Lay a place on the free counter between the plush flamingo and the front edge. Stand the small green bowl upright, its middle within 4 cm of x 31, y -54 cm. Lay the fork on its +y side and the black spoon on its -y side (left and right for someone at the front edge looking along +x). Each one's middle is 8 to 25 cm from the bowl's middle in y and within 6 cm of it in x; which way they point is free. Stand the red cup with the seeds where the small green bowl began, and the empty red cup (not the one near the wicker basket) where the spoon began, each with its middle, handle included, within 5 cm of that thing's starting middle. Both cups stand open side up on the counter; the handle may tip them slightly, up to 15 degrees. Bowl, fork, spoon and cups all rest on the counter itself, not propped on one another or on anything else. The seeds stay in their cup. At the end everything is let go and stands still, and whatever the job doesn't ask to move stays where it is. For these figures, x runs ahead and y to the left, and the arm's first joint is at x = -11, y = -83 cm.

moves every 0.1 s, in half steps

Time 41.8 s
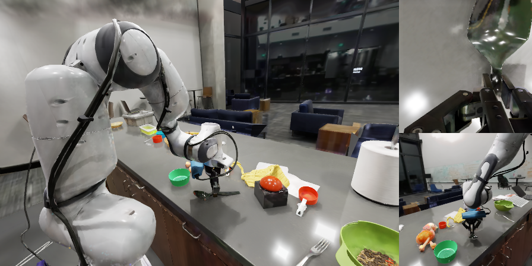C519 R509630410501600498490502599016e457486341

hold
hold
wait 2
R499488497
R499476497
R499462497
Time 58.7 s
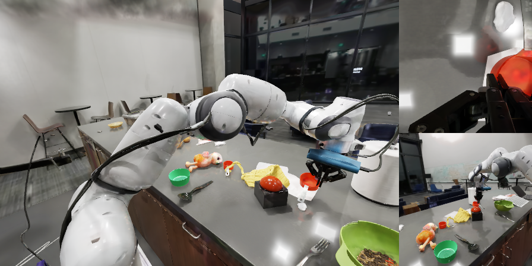C519 R614610392497600509428491569005e504520352

R494484484491502506495
R495484485491502506495
R496486488492502505495
R499490494493502503495
hold
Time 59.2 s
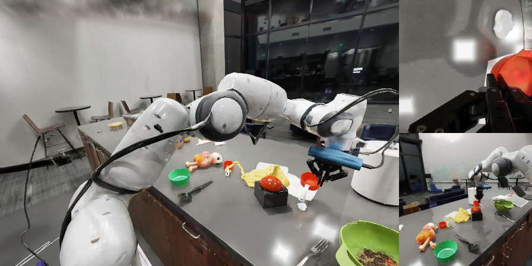C519 R613608390495600506429492570005e504520352

hold
R502506501
R502506501
hold
hold
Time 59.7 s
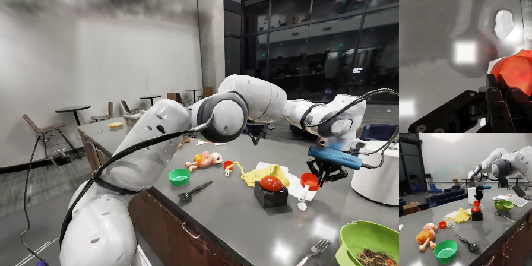C519 R614608390494600505429493570005e505521352

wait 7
R496476499
R493454500
R470422506502498501495
R445396512
R419410519502496501495
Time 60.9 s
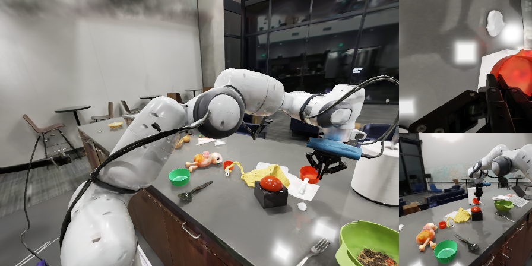C519 R612600391495600504428493570005e503519352

R399436520
R384464517
R409488508
R410500506503498499495
R410506506
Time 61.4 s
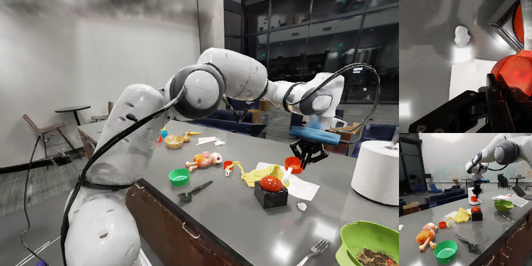C519 R597591396493600504427492568005e491506351

R400506511
R418504509
R411500511503498495495
R409500512503496495495
R398500514505496496495
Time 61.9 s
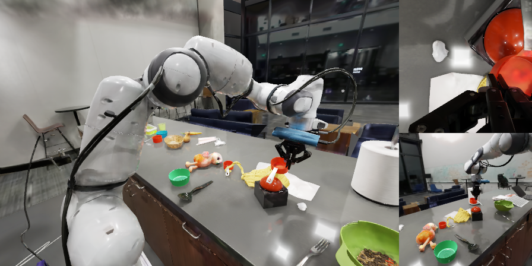C519 R583592399493600503427493568005e482498349

R416500512505498496495
R413500513505498496495
R409500515505498496495
R397502519505496496495
R418500516505496496495
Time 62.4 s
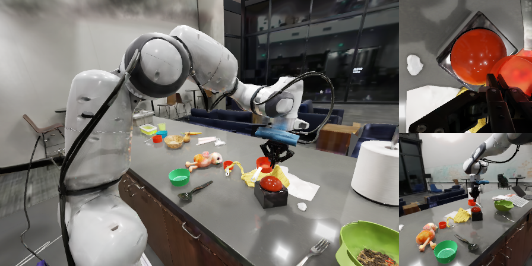C519 R568592402492600503426492567005e473492344

R414500515505496496495
R411500516504498493495
R400500518504498493495
R419500514504498493495
R415500514505496496495
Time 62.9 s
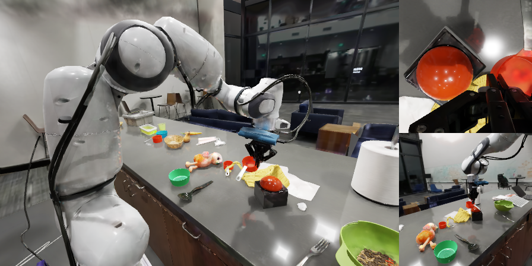C519 R554592406492600503425493566005e466487339

R412502514505496496495
R403504518505496496495
R422502514506498494495
R422514514504496493495
R420528512504496493495
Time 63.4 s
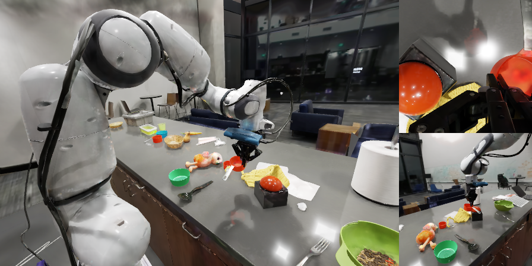C519 R541593409492600503424492565005e461485335

R415538514503496495495
R422558514505496496495
R433572511505498496495
R451570506506498494495
R465578503505500496495
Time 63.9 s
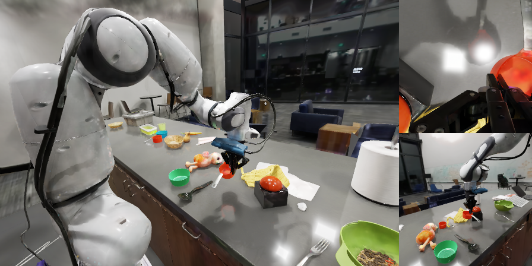C519 R530604411493600502423493564005e459484335

R475582505505500496495
R483582508507500497495
R489578510506500499495
R491568511
R493556510506498499495
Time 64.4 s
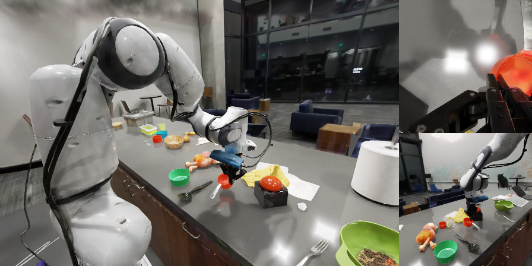C519 R528617411493600502424494565005e461486340

R493546510507496497495
R493536510507496497495
R492526509507494497495
R492524509508494498495
R490522508507494500495
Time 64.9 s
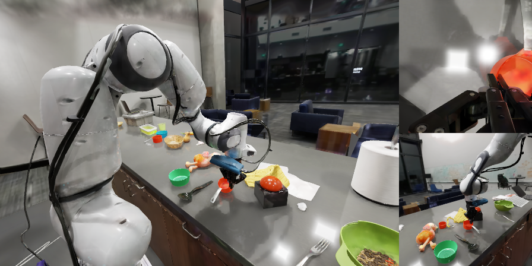C519 R528622411494600502425494565005e463487343

R491524506507496500495
R492524505506496499495
R494522506507496497495
R493518507507494497495
R493514507507494497535
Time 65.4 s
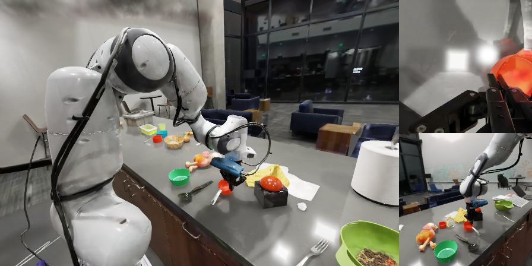C519 R528625411494600502425494565006e464488344

R491510506508494498535
R491508506507496500533
R492508505507496500522
R492508505506496499513
R494506501506496499500
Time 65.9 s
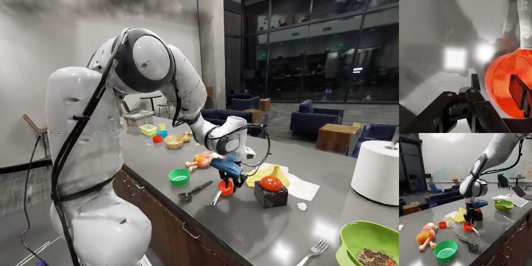C519 R528625412494600504424493564039e464488345

R496504499
hold
hold
R500496500
R500496500
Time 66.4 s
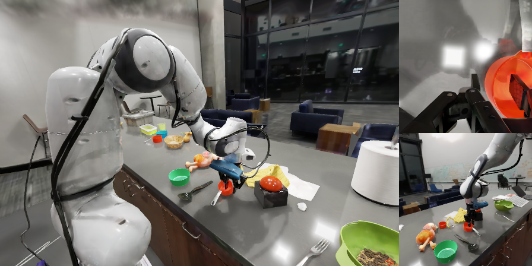C519 R527626412494600505423492563040e464488344

R497496501
R497496501
R498496499
R498496499
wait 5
R500478500
R500456500
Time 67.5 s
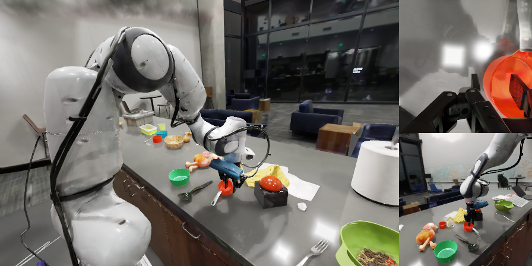C519 R527625412494600506423492563040e463488343

R509428482497506498492
R518406462491512496492
R531422434489516495494
R539448418489516495500
R541476407489516495500
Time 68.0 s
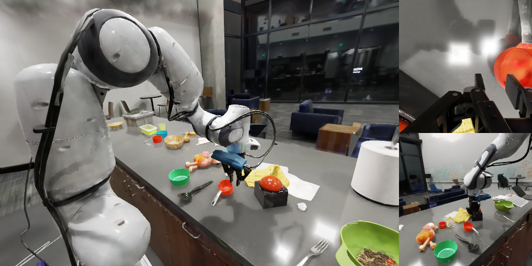C519 R532612405498600505427495568032e459484334

R540496402488516497500
R539502404488514497500
R540502409488514497500
R542498410489514495500
R545498410489514495500
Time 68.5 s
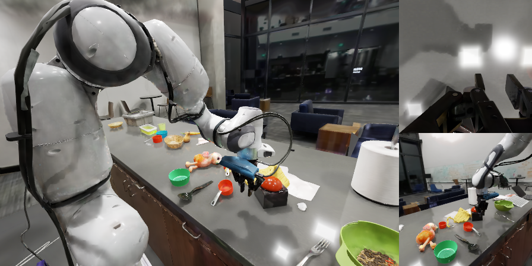C519 R541613388500600501432500573032e459483329

R543496411489514495500
R545496410489514495500
R545496410489516495500
R545496412490516493500
R545498412490514493500
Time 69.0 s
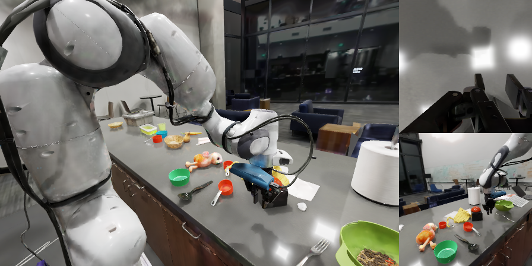C519 R549612372502600496438504578032e460483326

R546498411490514493500
R547498414490514493500
R550498413490514493500
R552498412491514492500
R555498416489514491500
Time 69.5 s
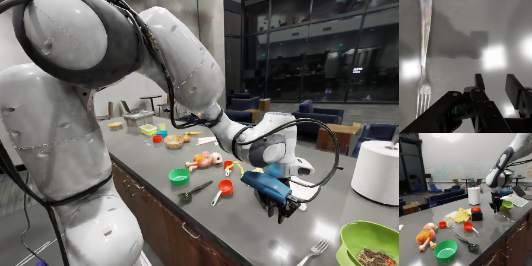C519 R556612356504600492445508583032e461483324

R555498419489512491500
R552500427490510493500
R549502436490510493500
R547502447490508493500
R544502457490506493500
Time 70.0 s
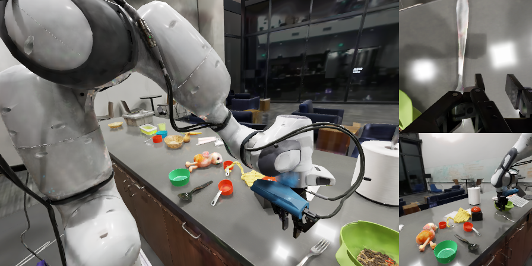C519 R561612344506599490451512586032e461483322

R543504463491504496500
R540504469491504496500
R539504470491502496500
R537504472491502496500
R537502472491502496500
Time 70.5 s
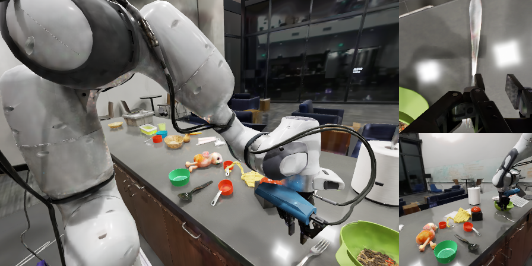C519 R564612340507599489453513587032e462483322

R537502472491502496500
R536502474491502496500
R533502479492500497500
R530504484492500497500
R528502487492498497500
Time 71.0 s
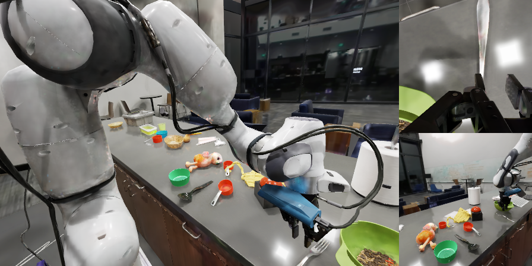C519 R565612337507599488454513588032e463484322

R527502489492498497500
R527502489492498497500
R527502489492498497500
R524504489494500498500
R518504495
R511502498
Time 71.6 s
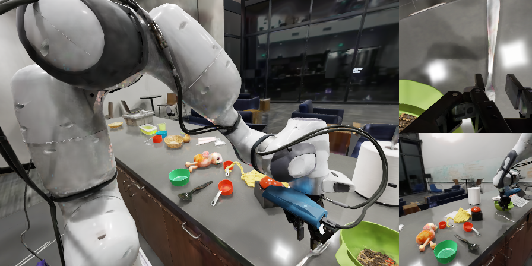C519 R568612336508599486454516587032e465484324

hold
hold
R495498504
R493498503
R494498501
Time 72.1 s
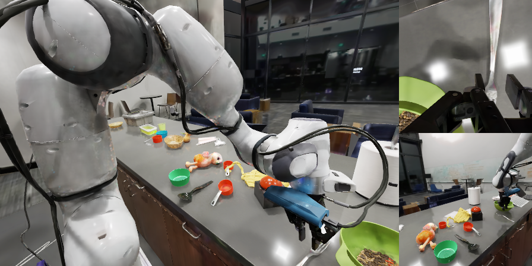C519 R569612336508599485454517587032e466484325

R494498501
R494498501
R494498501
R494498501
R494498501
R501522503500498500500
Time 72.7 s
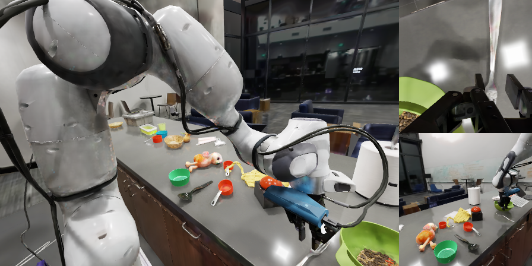C519 R569612336508599485454517587032e466485325

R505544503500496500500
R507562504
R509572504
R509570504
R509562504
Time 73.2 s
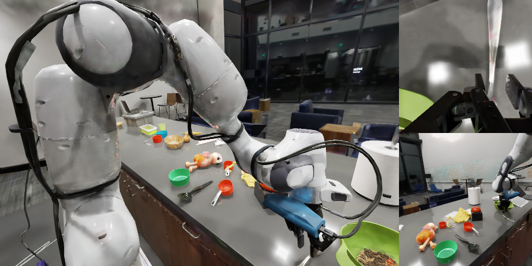C519 R569621336508598484454518587032e470486328

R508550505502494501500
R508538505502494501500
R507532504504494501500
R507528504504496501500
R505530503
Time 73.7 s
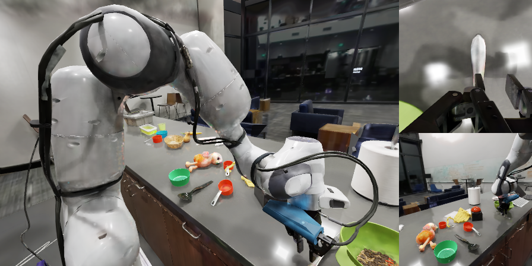C519 R570626336509598484454518587032e474488331

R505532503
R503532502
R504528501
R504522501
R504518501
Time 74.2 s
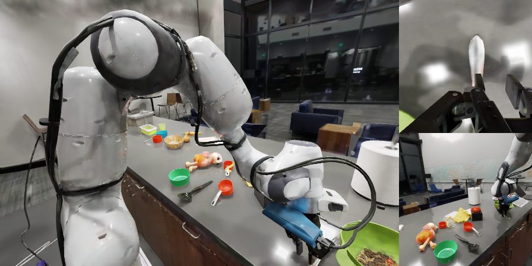C519 R570628337509598484454518587032e475489333

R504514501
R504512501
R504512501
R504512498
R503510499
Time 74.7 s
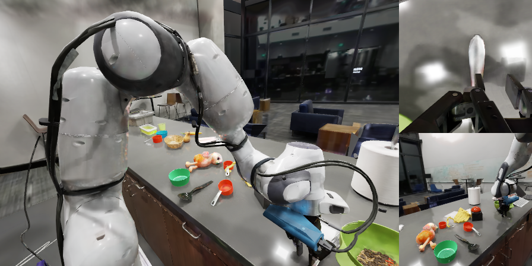C519 R570629336509599485453517586032e476489333

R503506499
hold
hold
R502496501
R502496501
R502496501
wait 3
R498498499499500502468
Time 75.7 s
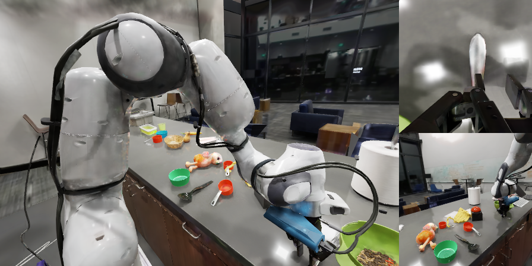C519 R571630337509599486452517586030e477490333

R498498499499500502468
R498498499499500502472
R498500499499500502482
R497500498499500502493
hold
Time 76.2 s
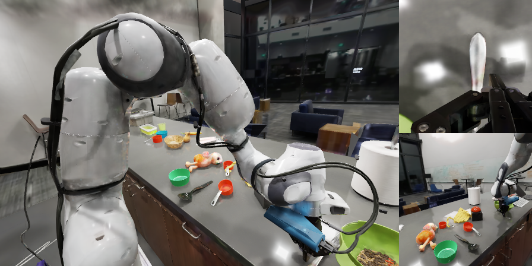C519 R571630337509599486452517586000e477490333

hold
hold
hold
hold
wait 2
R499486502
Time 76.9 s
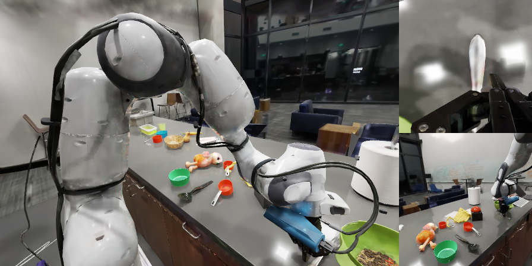C519 R570630336508599485452517586000e476490333

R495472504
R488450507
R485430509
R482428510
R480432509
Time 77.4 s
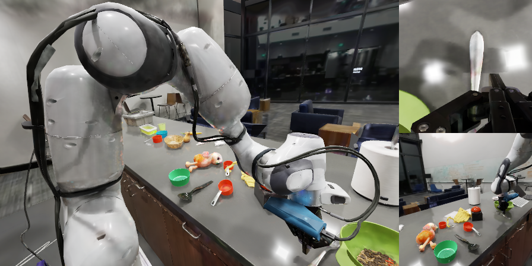C519 R570622337508599485450517585000e472487330

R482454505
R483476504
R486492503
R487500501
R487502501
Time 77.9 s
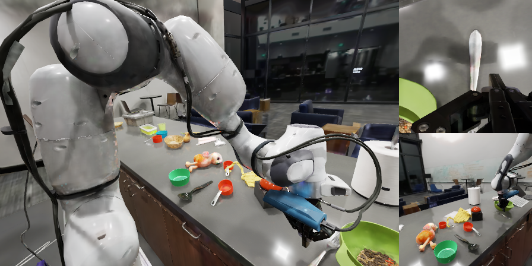C519 R569617338508599485451517585000e469486327

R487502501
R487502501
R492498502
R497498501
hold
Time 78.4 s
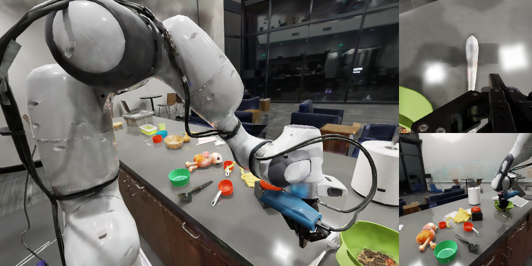C519 R567617338507599485452517586000e468485327

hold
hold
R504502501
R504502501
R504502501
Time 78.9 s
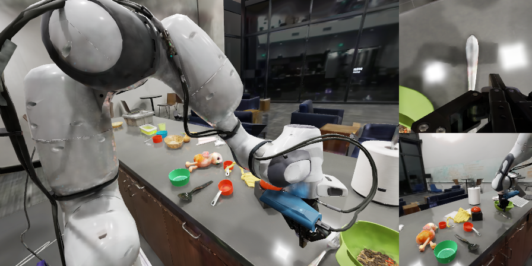C519 R567617338508599485452517586000e467485326

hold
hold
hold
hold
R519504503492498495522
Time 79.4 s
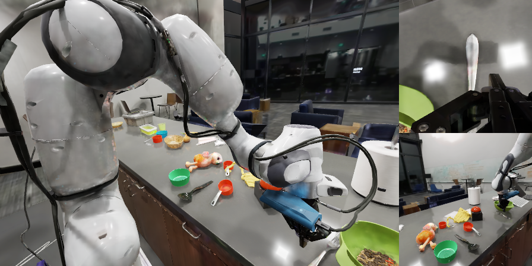C519 R568617338509599485452517586002e468485327

R537508510482498491522
R551512514475500486519
R557516518474500485508
R558516517475500486500
R556514510479500489500
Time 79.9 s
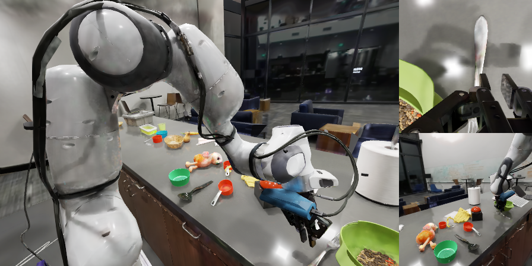C519 R573618340517595473452532582021e471487331

R550510504482502491500
R545508501486502493500
R542506501487502494500
R538504503487502494500
R537504502487502494500
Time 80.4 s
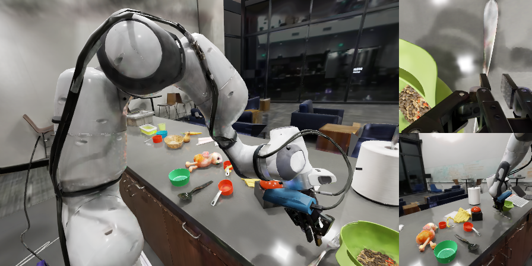C519 R579619341522592467454540579021e474489336

R534504503486502496500
R528504501488502497500
R522504500491502499500
R517502496493502500500
R513500494493502500500
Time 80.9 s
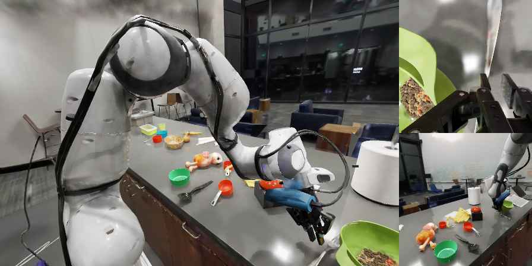C519 R581620342524590464454543578021e476491338

R512498496496504499500
R512498496
R509500497
R504500498
hold
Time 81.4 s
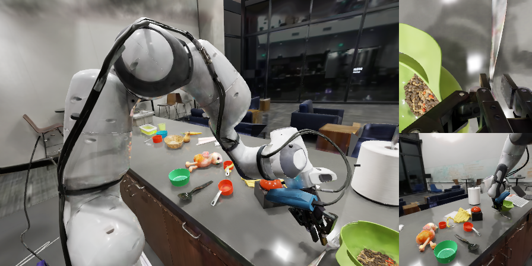C519 R583620342524589462455545577021e476491339

hold
hold
hold
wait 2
R501516496
R503528495500502500500
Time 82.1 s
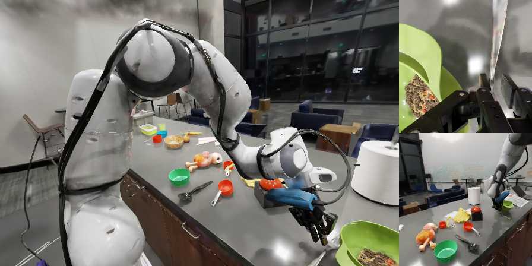C519 R583620341523589461456545577021e477492340

R505536492
R509540494
R512536496503502499500
R516532498
R517528499
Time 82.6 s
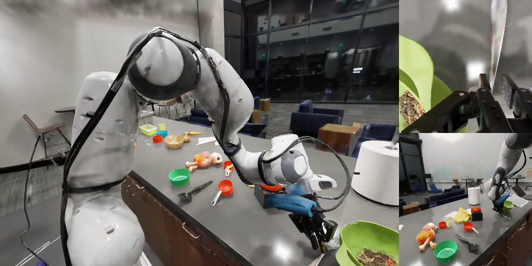C519 R582626339521589459456546577021e480494342

R516522501505500496500
R514522500505500496500
R514522500507500497500
R514520500507498497500
R513516502507498497500
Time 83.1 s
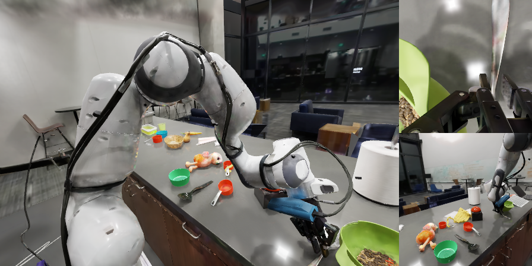C519 R583628338521589458457546578021e481495344

R512512503507498497500
R511510505507498497500
R510508507506498499500
R508508505506498499500
R507508504
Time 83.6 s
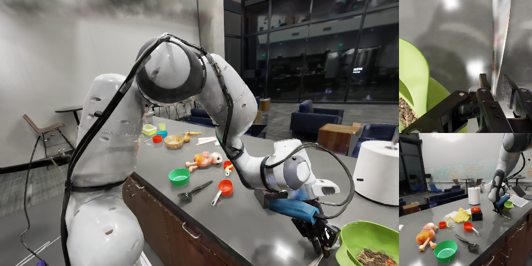C519 R584629338521589459458546578021e482496344

R504506505
R501504503
hold
hold
hold
